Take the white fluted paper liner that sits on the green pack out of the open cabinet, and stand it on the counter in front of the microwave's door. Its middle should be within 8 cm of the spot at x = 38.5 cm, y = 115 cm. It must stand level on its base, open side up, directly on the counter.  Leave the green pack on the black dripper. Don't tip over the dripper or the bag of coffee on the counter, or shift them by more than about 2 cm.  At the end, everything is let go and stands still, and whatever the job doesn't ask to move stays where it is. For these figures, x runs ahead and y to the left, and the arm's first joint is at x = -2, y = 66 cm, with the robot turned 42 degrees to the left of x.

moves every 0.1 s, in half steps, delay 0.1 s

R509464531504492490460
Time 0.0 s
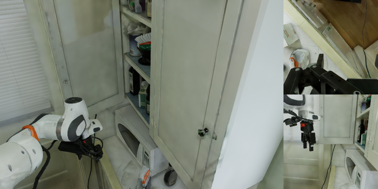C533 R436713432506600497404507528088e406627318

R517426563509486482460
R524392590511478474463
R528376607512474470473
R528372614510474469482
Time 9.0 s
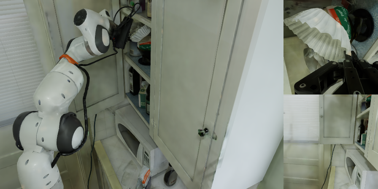C533 R484598531550550571467587462006e427617380

R421532438505508508493
R416538438509514513493
R434536447509514513493
R440544448512522519493
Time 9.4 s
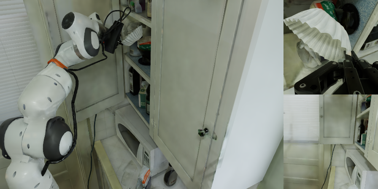C533 R473601524549551571463586464006e421615371

R446548450517528525493
R445556452521534530493
R444560451523536531493
R448564451525538532493
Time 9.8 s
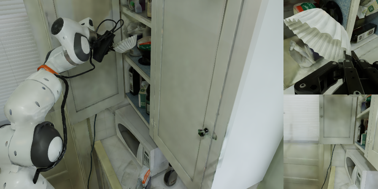C533 R463607519549553570447581475006e416614363

R454566452525538532493
R463578461522534525493
R471588468516530520493
R476590473515524514493
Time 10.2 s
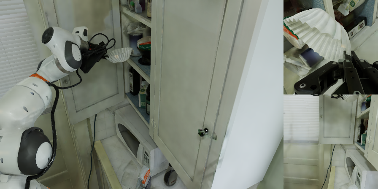C533 R455616514549555568431572492006e411615357

R486594482513522510493
R491596487510518506493
R496598491508518505493
R500580493508514503493
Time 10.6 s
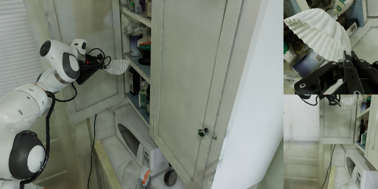C533 R451630513550556566425566501006e407615354

R499578494508514503493
R498580496510514504493
R495588497510514504493
R497576498508512503493
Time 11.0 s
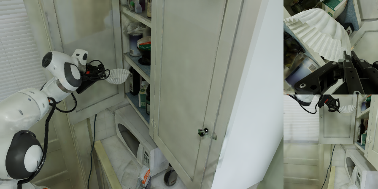C533 R450643513551556565422562507007e406616354

R498578496508512503493
R497580498510512504493
R496588500510512504493
R496576500508510503493
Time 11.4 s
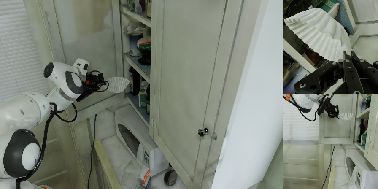C533 R449655514551557565420558512007e404616356

R497578501507510504493
R496582502508512505493
R497592505508512505493
R496580507507510504493
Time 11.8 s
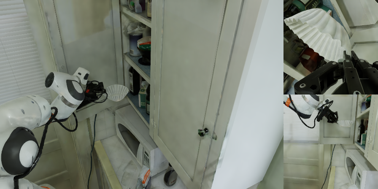C533 R447667513552557564418555518007e402616358

R496582507507508504493
R497584508507508504493
R497592508507506504493
R497580508505506503493
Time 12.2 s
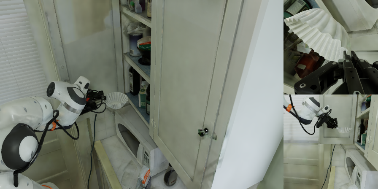C533 R446679514553557563417552522007e400617362

R497582508
R496584507
R495594508
R496580507
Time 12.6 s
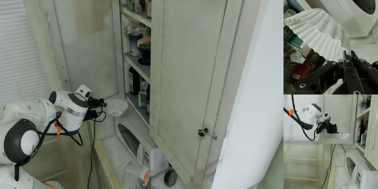C533 R446691514553557563417551524007e399617368

R499580506
R497582508
R497592508
R497576508
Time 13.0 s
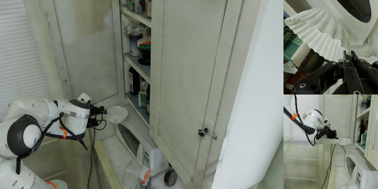C533 R445704514554557562418551525007e398619374

R498574511
R498572515
R497582517
R500568514
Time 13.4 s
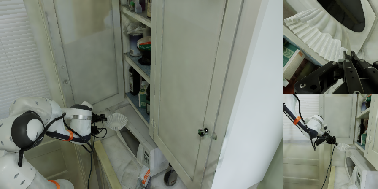C533 R445717514553558562417550524007e396621381

R502572515
R502578515503500495493
R499588516503498495493e449556574
R501576517e461548563
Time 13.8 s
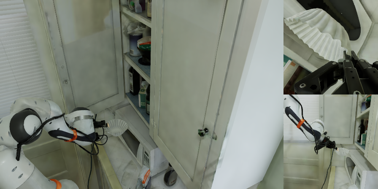C533 R444729514553558562417549525007e391626389

R500580519
R501582522
R500590523
R502574523
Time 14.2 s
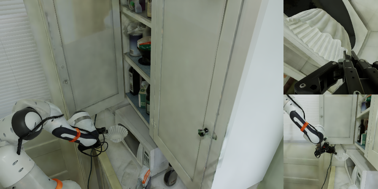C533 R444742513553558562417550524007e388631397

R501576524507500497493
R500580526507500497493
R497590527506498499493
R497578527
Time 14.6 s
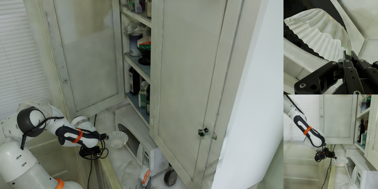C533 R444753513554558561417551525007e387636404

R499580528
R498584529506498499493
R496594528506498499493
R496580528506496499493
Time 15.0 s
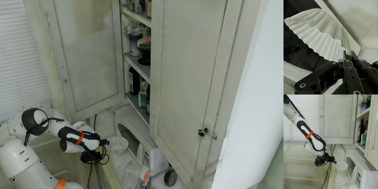C533 R444765513554558561418551525007e385642410

R495584527506496499493
R496586528504496500493
R495586527506496501493
R495572527506496501493
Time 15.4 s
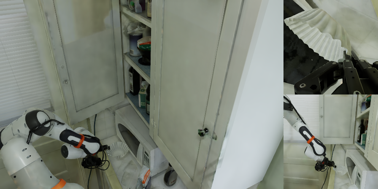C533 R444778513555557561418552525007e384650416

R495564527506496501493
R494554529506496501493
R492546528506496501493
R492540528505496503493e518526528
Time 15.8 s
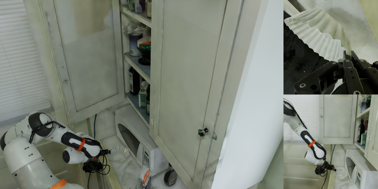C533 R445787513555557561419552525007e383657421

R493536526505496503493e522520525
R494530525505496503493
R494526525505496503493
R491522525505496503493
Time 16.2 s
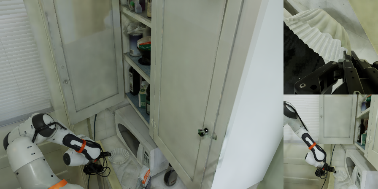C533 R445791513555557561419552525007e384660423

R490522524505494503493
R490520524506494501493
R490516524506496501493
R490510524506496501493e519504512
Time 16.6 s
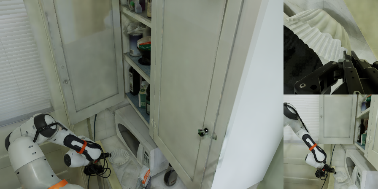C533 R445794513555557561419552525007e384661424

R490508524507496504493e520500513
R491504522507496504493
R492500521505496503493
R493498519505498503493
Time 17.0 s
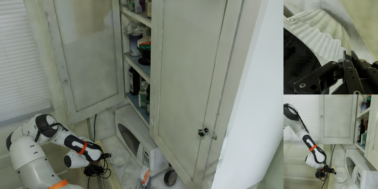C533 R445795514555556562418552525007e385662425

R493498512
R494498506
R496498500
R498498499
